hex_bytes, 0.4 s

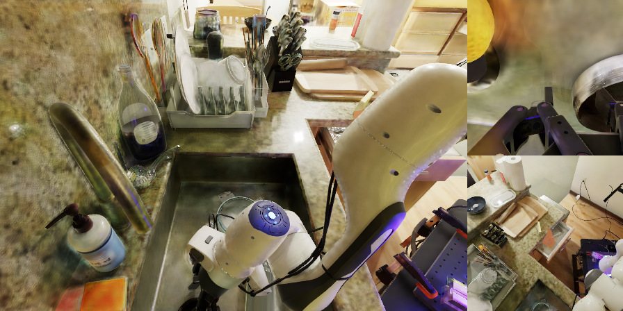R -81 633 166, -44 89 -11, 25 0 -97, 49. Camera 494, 1 68 73, 100 -2 0

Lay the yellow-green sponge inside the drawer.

7FF8007FC7FD8017F565A
